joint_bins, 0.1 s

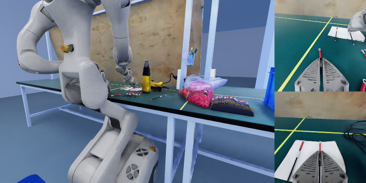R joints -56 14 -37 -59 32 -32 -41, 690 108 27, 76 7 -64, 9 -100 0, 6. L joints 121 -2 15 -133 -14 40 41, 419 218 18, 72 27 -64, 36 -93 0, 6. Camera -435 -601 253, 84 50 -20, 51 -86 0

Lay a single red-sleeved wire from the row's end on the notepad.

128 128 128 128 128 128 128 0 130 135 124 125 125 130 120 0
